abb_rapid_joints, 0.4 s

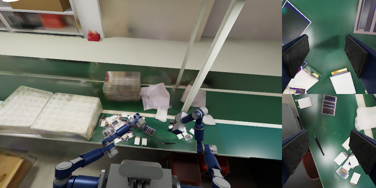R joints -40 77 81 -103 46 130 -39, 451 -216 255, 19 30 -93, 95 -30 10, 58. L joints -132 -118 132 -48 -7 89 -28, 517 46 33, 13 -5 -99, -36 -93 0, 52. Camera -60 7 1227, 65 3 -76, 8 -100 3
T_ROB_R: MoveAbsJ [-40.2,77.1,80.9,-103.3,46.1,130.5,-38.5], vmax, fine, tool0;
T_ROB_R: g_MoveTo 58.0;
T_ROB_L: MoveAbsJ [-132.1,-118.5,131.5,-47.6,-6.7,89.2,-28.1], vmax, fine, tool0;
T_ROB_L: g_MoveTo 52.4;

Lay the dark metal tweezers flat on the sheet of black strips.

T_ROB_R: g_MoveTo 56.7;
T_ROB_L: MoveAbsJ [-139.1,-111.8,127.5,-40.3,-14.8,80.9,-7.1], vmax, fine, tool0;
T_ROB_L: g_MoveTo 51.5;
